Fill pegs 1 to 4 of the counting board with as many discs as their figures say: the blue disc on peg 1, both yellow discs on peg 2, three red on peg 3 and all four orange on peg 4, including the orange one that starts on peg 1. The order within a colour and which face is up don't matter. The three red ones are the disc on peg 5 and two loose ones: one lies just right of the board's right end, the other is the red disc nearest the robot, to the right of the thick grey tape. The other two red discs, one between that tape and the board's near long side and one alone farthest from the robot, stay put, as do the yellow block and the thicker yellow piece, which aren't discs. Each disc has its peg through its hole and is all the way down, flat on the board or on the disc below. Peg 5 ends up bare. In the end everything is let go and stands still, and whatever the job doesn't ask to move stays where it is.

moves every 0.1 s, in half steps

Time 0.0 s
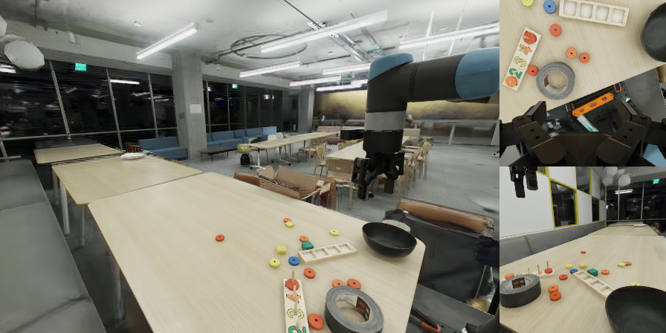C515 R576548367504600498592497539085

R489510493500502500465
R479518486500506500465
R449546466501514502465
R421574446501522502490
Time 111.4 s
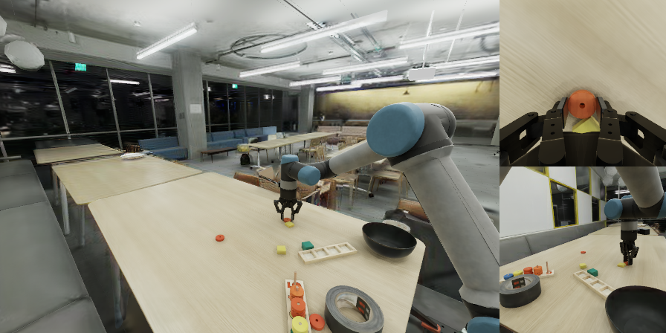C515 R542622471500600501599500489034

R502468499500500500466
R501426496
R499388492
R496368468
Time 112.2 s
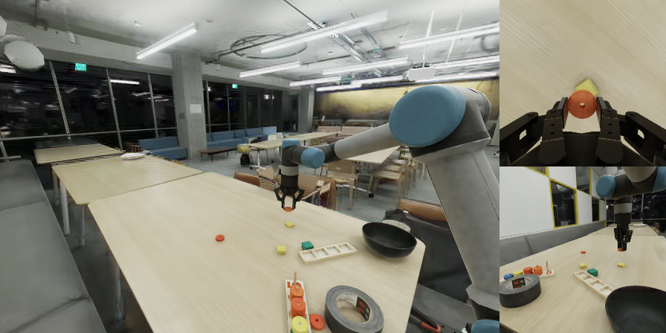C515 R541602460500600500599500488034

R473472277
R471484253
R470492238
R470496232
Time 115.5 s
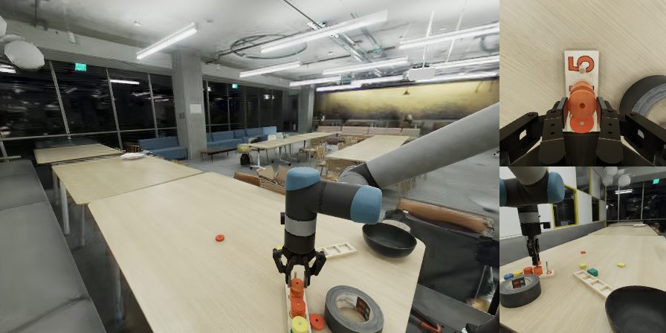C515 R530607363501600500599499489034

R501508502499502498490
R501508502
R503508501
R501508502
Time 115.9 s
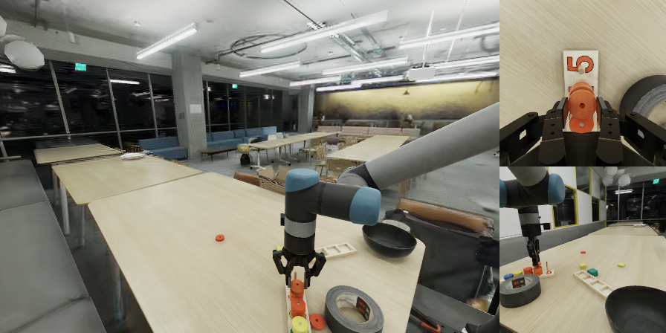C515 R530608363501600500599498488034

R501506502
R500504500
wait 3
R500506500
R499510503
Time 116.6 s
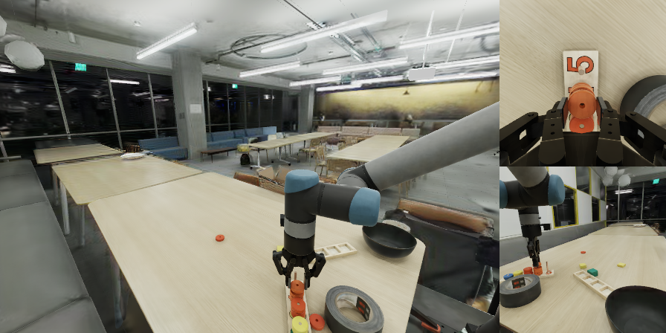C515 R530609363502600500599498488034

R499510503
R499508503
R500506500497500499516
R500504500497500499516
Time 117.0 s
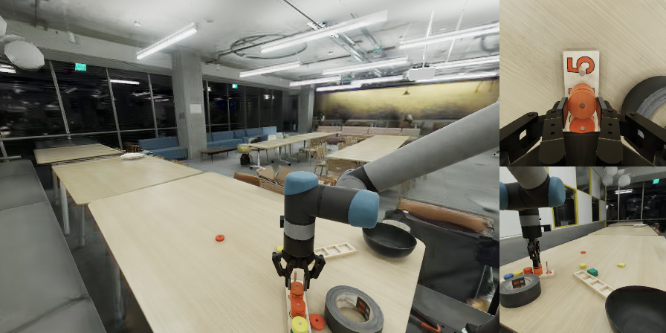C515 R530610363502600499599498488034

R500502500497500499516
R500500500500500500516
R499498503500500500516
R499496503
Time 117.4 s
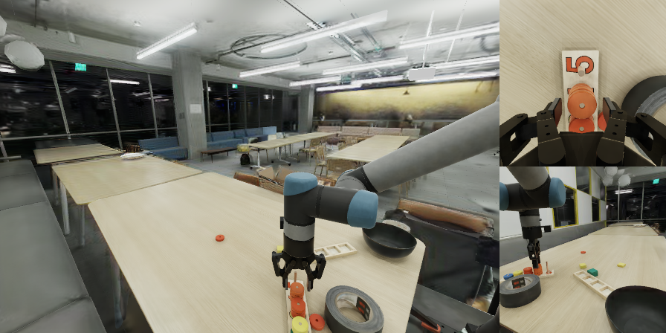C515 R530611363502600499599498488050

R499496503
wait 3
R500484500
R500468500
R500430500501500502500
R500394500
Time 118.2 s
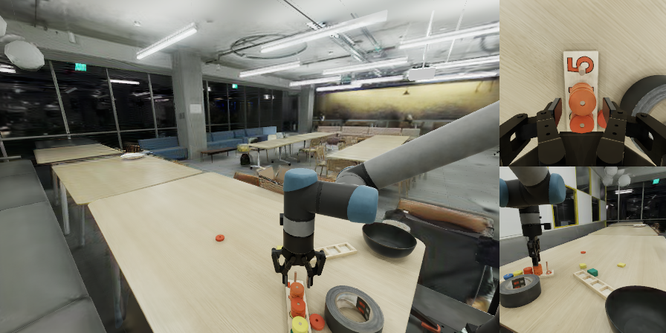C515 R530608363502600499599498488050

R500366500501500504500
R500348500504500505500
R500364500
R501386497
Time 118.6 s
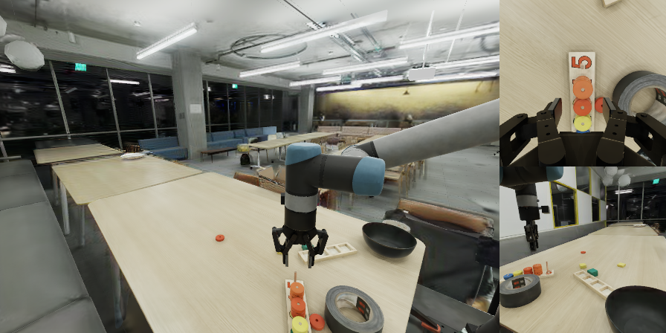C515 R529591363501600500599499488050

R501422497
R501452497
R501474497
R501486497
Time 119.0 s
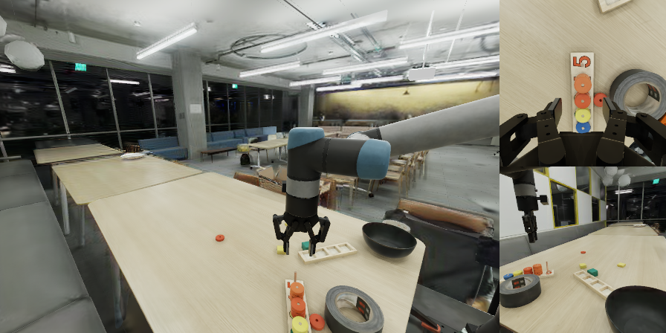C515 R530583363500600500599500488050

R499494498
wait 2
R499504498
R500504500
R500504500
R500504500
R500504500
R502504499
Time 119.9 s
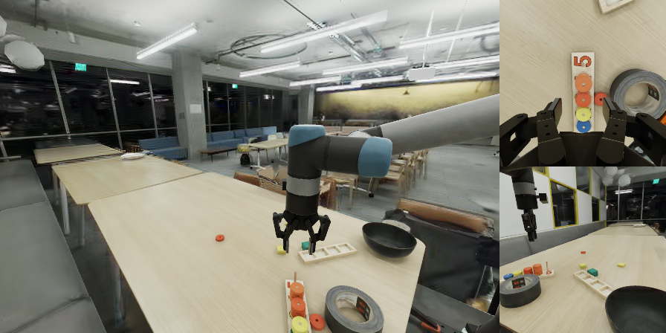C515 R529582363500600501599501488050

R502504499
R502504499
hold
hold
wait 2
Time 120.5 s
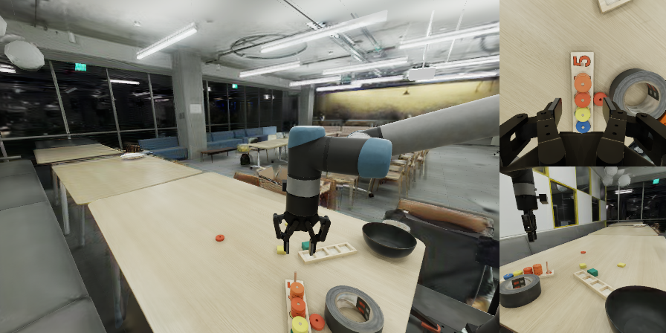C515 R530583363500600500599500488050

hold
hold
hold
hold
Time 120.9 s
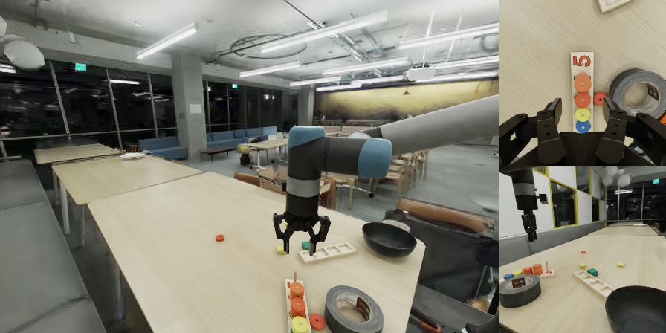C515 R530583363500600500599500488050

hold
hold
hold
hold
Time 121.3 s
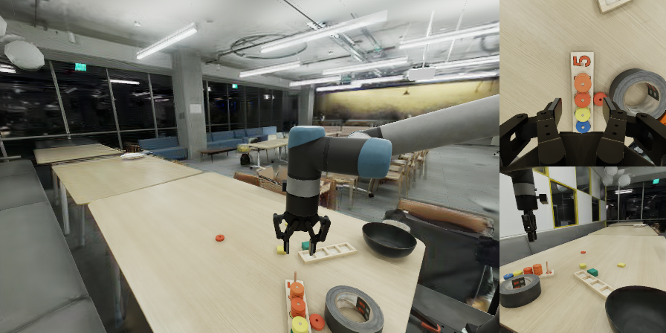C515 R530583363500600500599500488050

done
